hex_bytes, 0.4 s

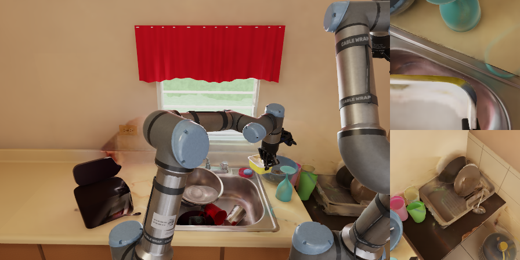R 644 163 917, 38 82 43, 75 0 -66, 87. L 332 626 1011, 5 98 20, 37 17 -91, 4. Camera 875, 0 40 92, 100 0 0

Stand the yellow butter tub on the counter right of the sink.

80080080080080080000D9BBC67B6F80981B823FFF
